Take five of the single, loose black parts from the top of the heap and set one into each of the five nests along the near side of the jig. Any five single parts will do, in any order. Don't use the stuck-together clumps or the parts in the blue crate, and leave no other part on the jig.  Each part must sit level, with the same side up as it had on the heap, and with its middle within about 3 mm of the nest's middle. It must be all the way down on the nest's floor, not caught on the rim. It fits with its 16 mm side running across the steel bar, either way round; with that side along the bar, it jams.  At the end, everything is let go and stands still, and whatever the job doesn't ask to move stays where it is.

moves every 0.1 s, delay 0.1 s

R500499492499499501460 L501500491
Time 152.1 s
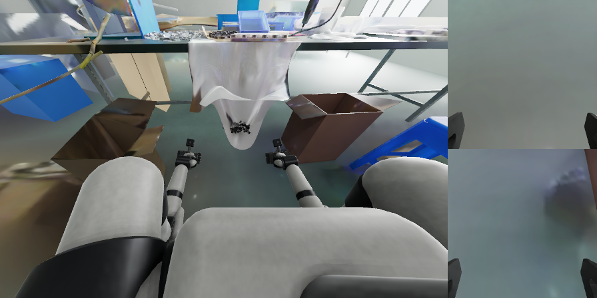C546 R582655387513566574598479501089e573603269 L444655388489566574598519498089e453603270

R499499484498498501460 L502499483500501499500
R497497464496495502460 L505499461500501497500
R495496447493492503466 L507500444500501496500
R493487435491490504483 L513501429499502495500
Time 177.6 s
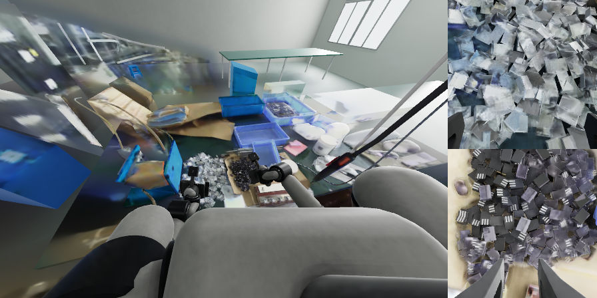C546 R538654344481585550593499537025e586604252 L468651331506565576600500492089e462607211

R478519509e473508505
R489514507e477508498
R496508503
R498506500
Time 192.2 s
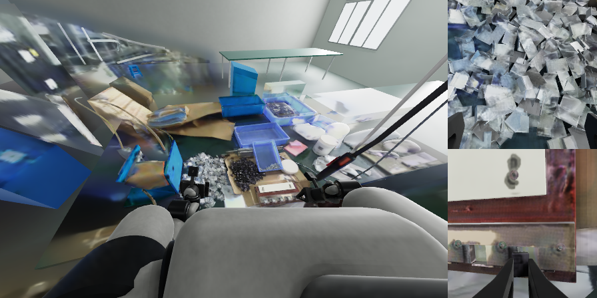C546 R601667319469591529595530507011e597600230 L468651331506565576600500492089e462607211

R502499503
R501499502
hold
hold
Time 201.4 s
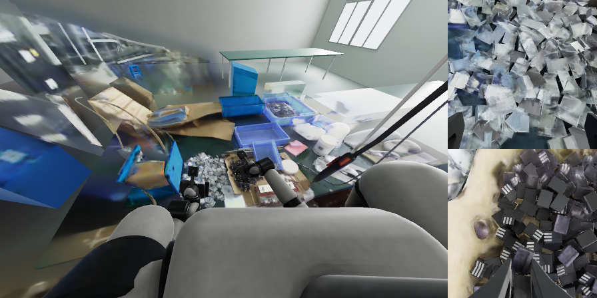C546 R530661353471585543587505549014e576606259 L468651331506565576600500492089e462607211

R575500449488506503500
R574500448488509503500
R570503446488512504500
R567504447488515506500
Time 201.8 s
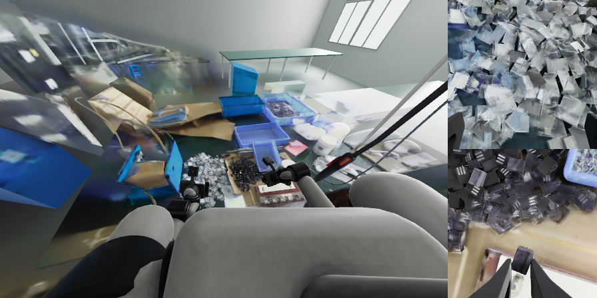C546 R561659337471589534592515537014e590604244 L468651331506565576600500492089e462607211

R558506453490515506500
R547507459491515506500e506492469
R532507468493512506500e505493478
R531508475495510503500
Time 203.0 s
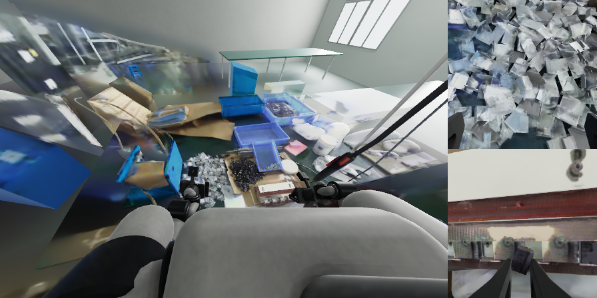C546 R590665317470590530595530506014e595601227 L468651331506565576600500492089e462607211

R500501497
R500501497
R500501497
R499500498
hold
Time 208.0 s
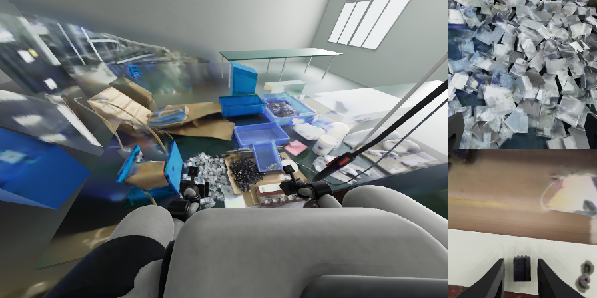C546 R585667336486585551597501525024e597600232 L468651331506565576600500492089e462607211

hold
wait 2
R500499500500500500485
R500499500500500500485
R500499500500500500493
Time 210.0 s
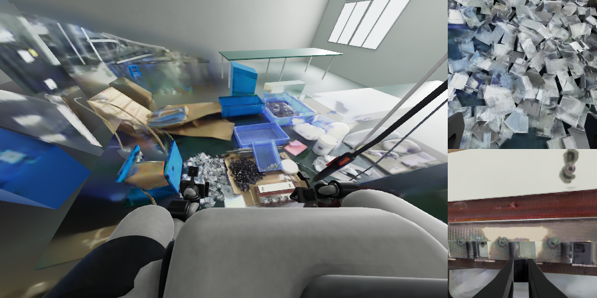C546 R590664318470591530595529507011e597600228 L468651331506565576600500492089e462607211

hold
R502499501
R502499501
R501498501
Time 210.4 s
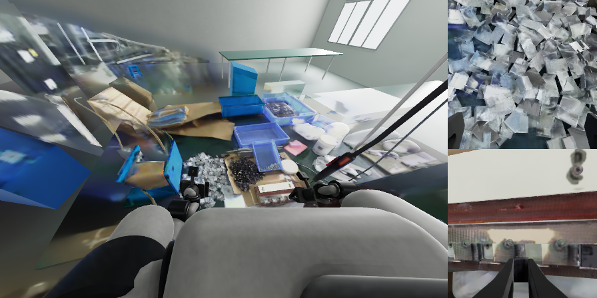C546 R590665318469590530595530506011e598599228 L468651331506565576600500492089e462607211

hold
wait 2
R501501502
R502504503
R502504504
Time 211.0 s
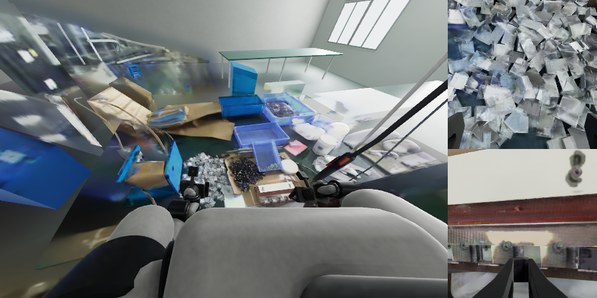C546 R590665319470591530595530507011e598599229 L468651331506565576600500492089e462607211

R502502503
R501502503
R501501502
R501500502
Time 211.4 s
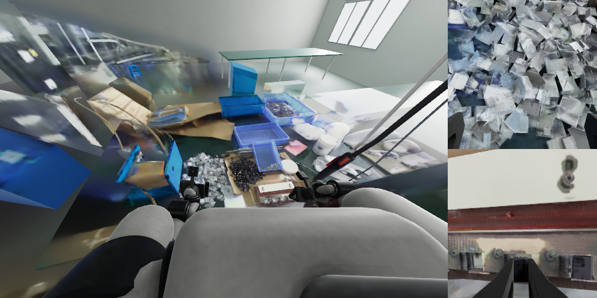C546 R591667320470591530595529507011e599599230 L468651331506565576600500492089e462607211

R501499503e506494503
R501499503e506494503
hold
hold
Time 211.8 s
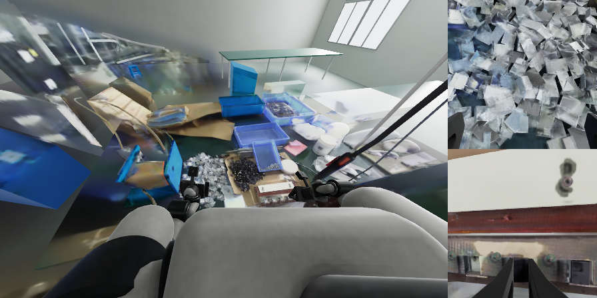C546 R591668320470591530595529507011e600598231 L468651331506565576600500492089e462607211

hold
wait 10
R500499500500500500508
R500499500500500500508
R500499500500500500506
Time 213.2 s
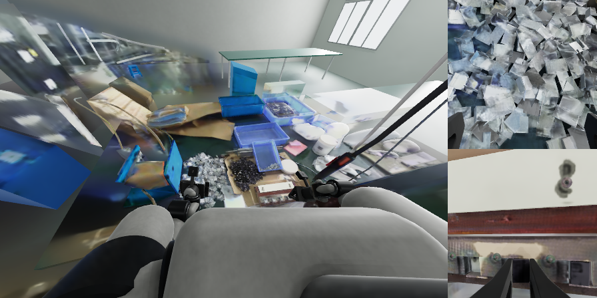C546 R591667321470591530595529507015e600598231 L468651331506565576600500492089e462607211

R499500498
R500500498
R499500498
R499495498500499500500
R499491499
R490487505500490497512
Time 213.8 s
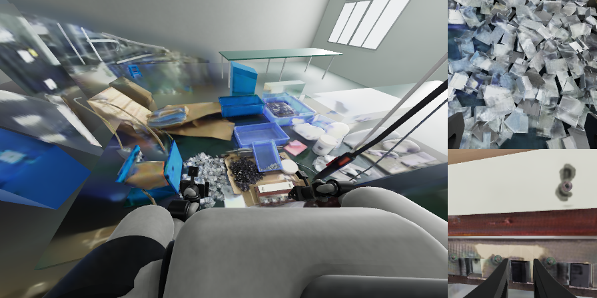C546 R591667321470590530595530507018e601597232 L468651331506565576600500492089e462607211

R481485511500482495512
R466484521502471494507
R463484529504466493500
R457485534506462492500
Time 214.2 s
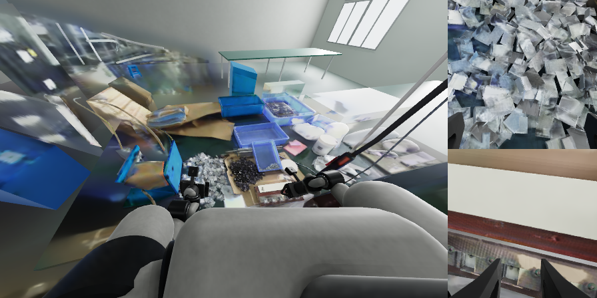C546 R579664324466592521590525535029e607591241 L468651331506565576600500492089e462607211

R459485540508461492500
R457486542509460493500
R455485545510461494500
R451486544510463497500
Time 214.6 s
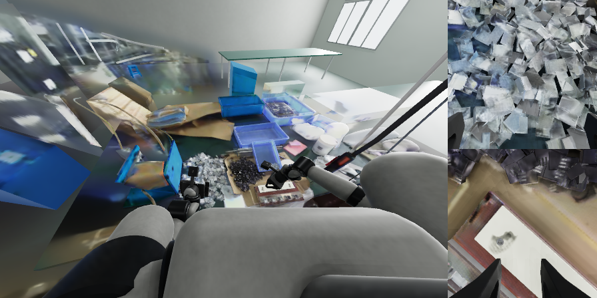C546 R560662335467594508558514580029e610579263 L468651331506565576600500492089e462607211

R452489540509465499500
R460493532507471499500
R464496525506476500500
R473500517504482501500
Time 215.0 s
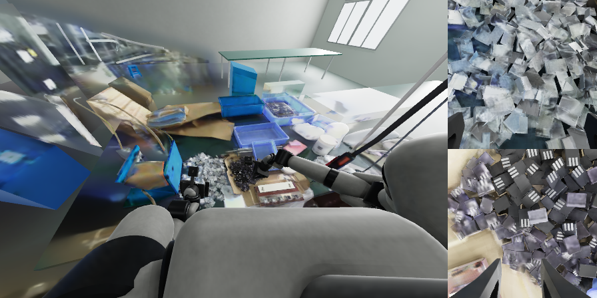C546 R543660348466594503517503598029e602577277 L468651331506565576600500492089e462607211

R481505511503487500500
R491507506501494500500
R495507502
R498504501
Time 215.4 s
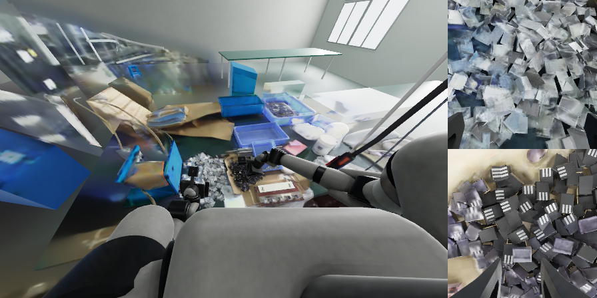C546 R537663351465594500502500600029e596578282 L468651331506565576600500492089e462607211

R499502501
hold
hold
hold
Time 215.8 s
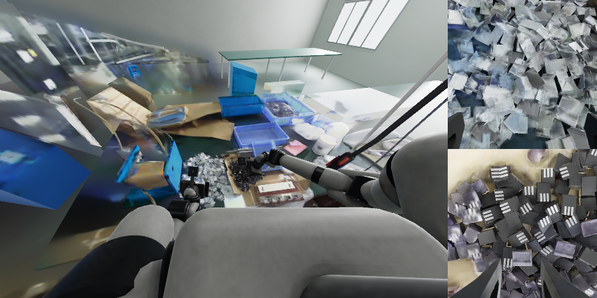C546 R537664351465594500502501600029e596578282 L468651331506565576600500492089e462607211

hold
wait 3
R500503500
R499506500
R499508499
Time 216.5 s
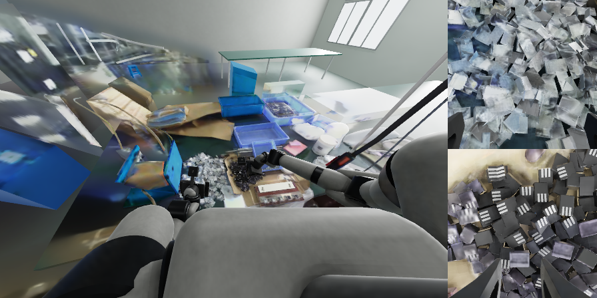C546 R537665352465594500502500600029e595579282 L468651331506565576600500492089e462607211

R498506500
R499505501
R499504501
R499505501
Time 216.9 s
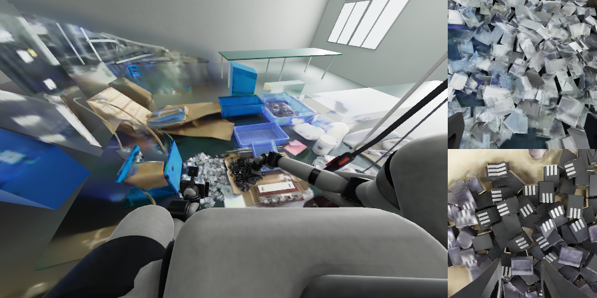C546 R536668351465594499502501600029e594580282 L468651331506565576600500492089e462607211

R500502501
hold
R499498501
R500498501
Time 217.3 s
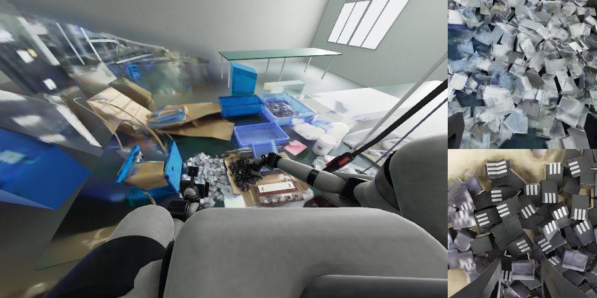C546 R536669351465594499502502600029e593581282 L468651331506565576600500492089e462607211

R500498501
hold
hold
R500499500501500499482
R500499500501500499482
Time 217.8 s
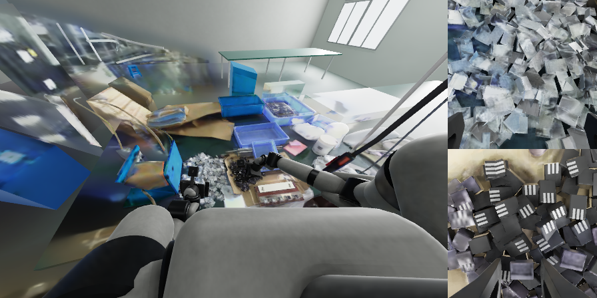C546 R536669352465594500502501600025e593581282 L468651331506565576600500492089e462607211

R500499500500500500491
hold
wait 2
R501491498500499499500
R502483497
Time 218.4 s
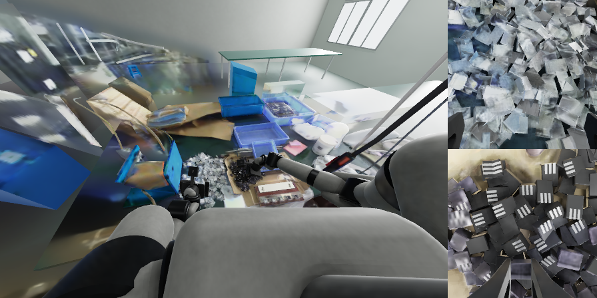C546 R536669352466594501502500600014e594580282 L468651331506565576600500492089e462607211

R521479484497497495500
R541479471494495492500
R562486458492493488500
R570490451491493486500
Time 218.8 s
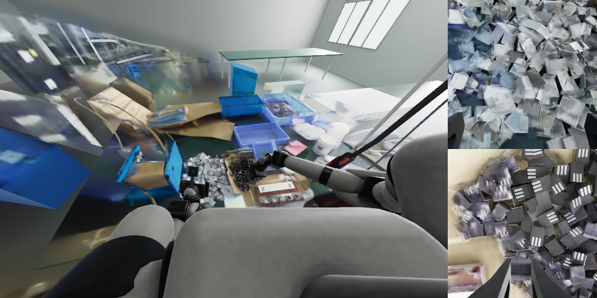C546 R544662343472596494496505600014e602573279 L468651331506565576600500492089e462607211

R570494449491494486500
R567495451492494487500
R556498460494495489500
R547500467495495491500
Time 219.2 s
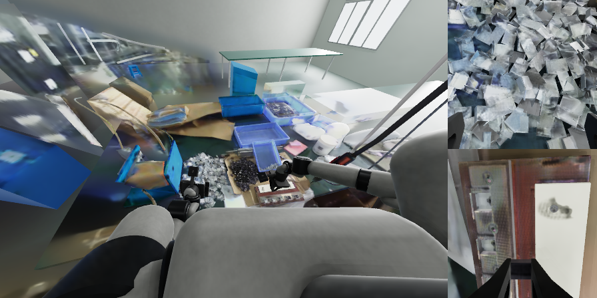C546 R570661323490598481489518598014e613561272 L468651331506565576600500492089e462607211

R527505481497497494500
R514511490498498497500
R504509497
R501507498
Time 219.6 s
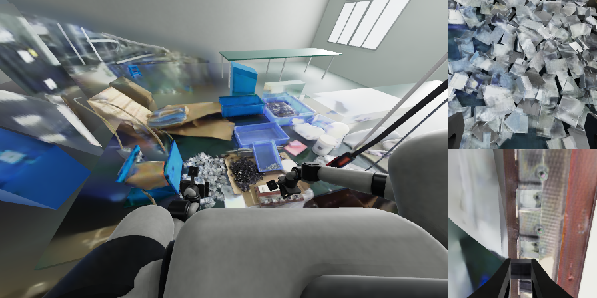C546 R580664316498597477487522597014e616557268 L468651331506565576600500492089e462607211

R498501501
R499499502
R499498502
R499499502
R499499502
R499498502
R499498502
R500498502
R500498502
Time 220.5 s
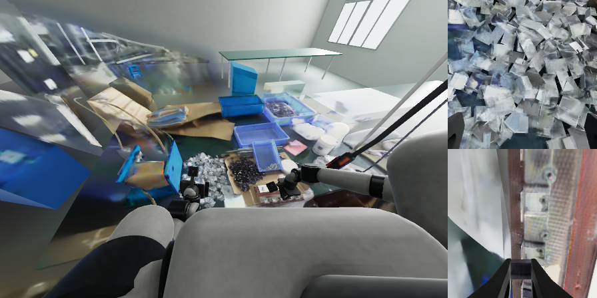C546 R580665316498597477487523596014e616558268 L468651331506565576600500492089e462607211

hold
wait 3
R498501502
R497503503
R496503503
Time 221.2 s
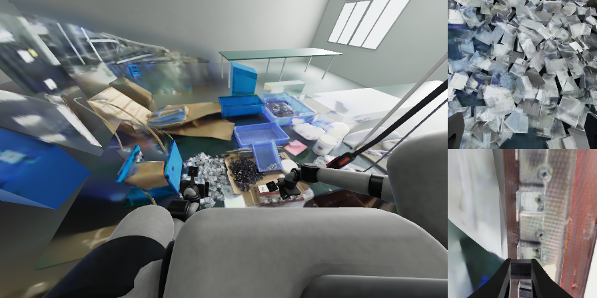C546 R579666317498597477486522597014e615558269 L468651331506565576600500492089e462607211

R497503500
R499503499
R498502500
R498500501
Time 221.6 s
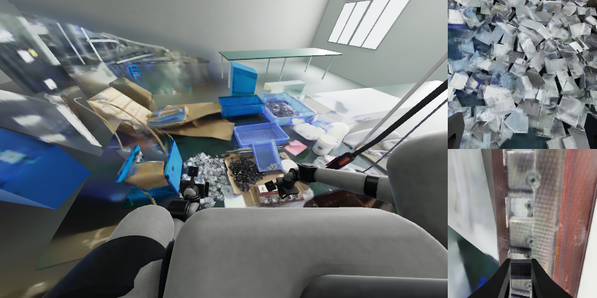C546 R579667318498597478486522597014e615560269 L468651331506565576600500492089e462607211

R497500502
R497500502
R497500501
R497500501
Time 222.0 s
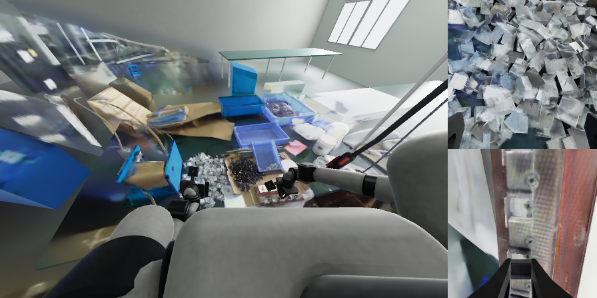C546 R579667318498597476487523596014e614560270 L468651331506565576600500492089e462607211

R498500501
R498500501
R498500500
R498500501
R498500500
R498500500
R499496500
R501493500
R502494496
R503496492
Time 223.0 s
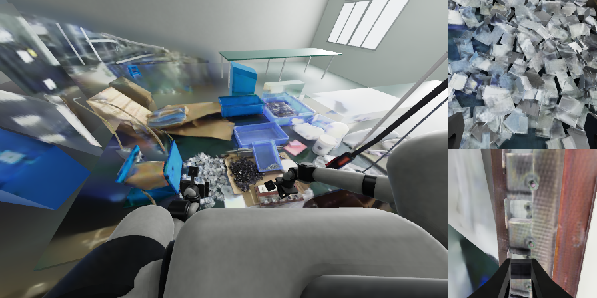C546 R578667318498597476486523596014e614560270 L468651331506565576600500492089e462607211

R503498493
R502501494
R501503496
R500504498
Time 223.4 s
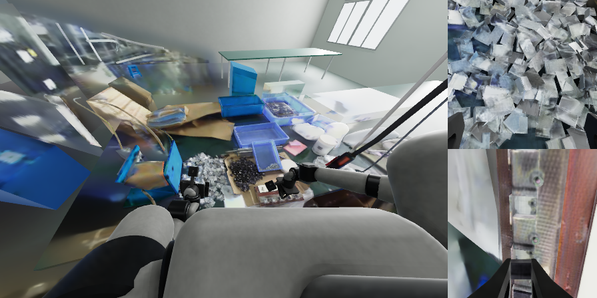C546 R579666318498597477486522596014e615559269 L468651331506565576600500492089e462607211

R499504500
R496502501
R496500503
R497500503
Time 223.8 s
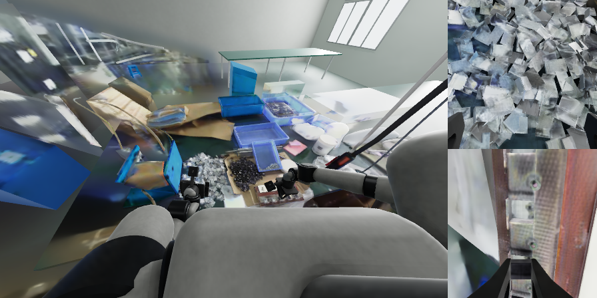C546 R578667318498597477486523596014e614561270 L468651331506565576600500492089e462607211

R498499504
R499499504
R499498503
R499498503
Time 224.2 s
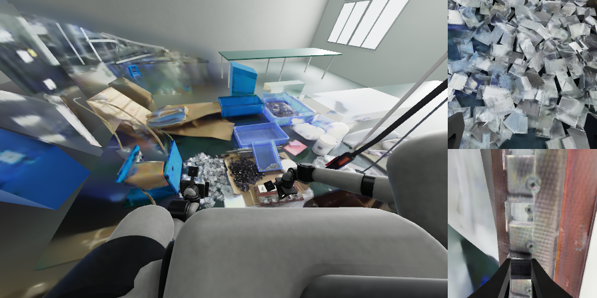C546 R578668318498597476486524596014e614561270 L468651331506565576600500492089e462607211

R499498503
R499498503
R499498503
R499498503
R499498503
R499498501
hold
R500499500500500500508
R501499500500500499508
R500499500500500500506
R500499497
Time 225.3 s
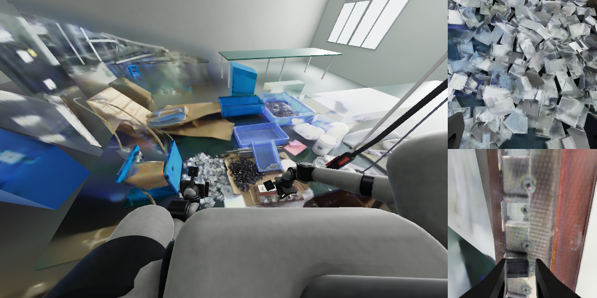C546 R578668319498597477486523596021e614561270 L468651331506565576600500492089e462607211

R500499496
R501499497
R501497497
R501495498
R499491501500504500500
R497487505501507500500
